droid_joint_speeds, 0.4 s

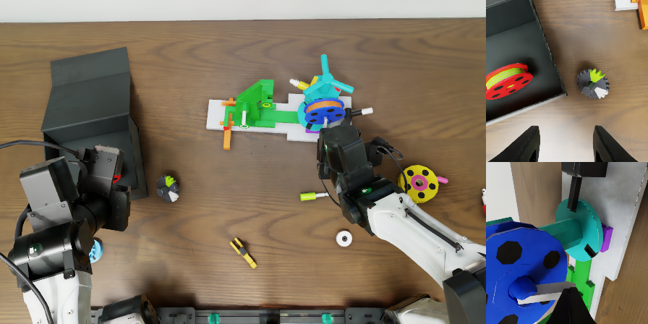R joints 26 87 39 7 15 106, 377 -124 121, 78 7 -63, -63 -1 -78, 0. L joints 16 52 51 -57 15 23, 234 277 211, 56 -8 -82, -16 -99 -1, 34. Camera 42 40 915, 33 2 -94, 0 -100 -2

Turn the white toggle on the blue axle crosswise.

[-0.09, 0.05, 0.00, 0.11, -0.13, -0.05, 1.00, 0.00, 0.00, 0.00, 0.00, 0.00, 0.00, 0.63]
